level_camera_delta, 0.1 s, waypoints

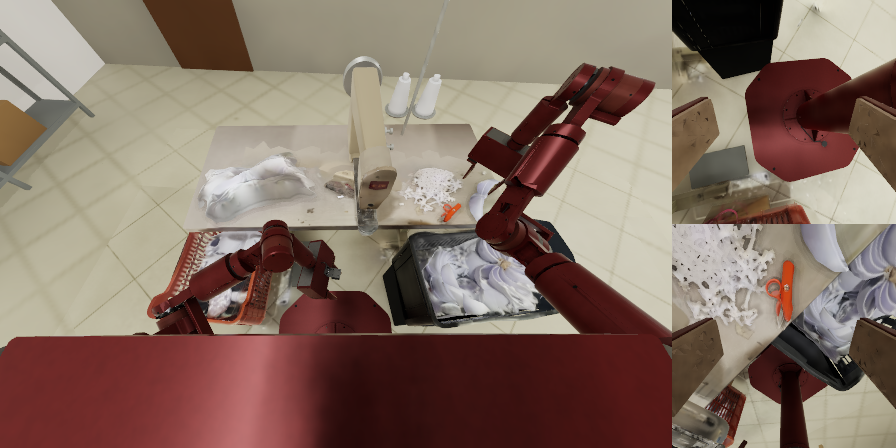R 428 510 399, 0 100 0, 70 0 -72, 74. L -2 674 134, 46 86 -23, -17 -17 -97, 74. Base. Head 0 63. Camera 703, 0 89 45, 100 0 0

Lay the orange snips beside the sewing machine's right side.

R507592522500499500500 L500501500500500500500 B500500500 E500499
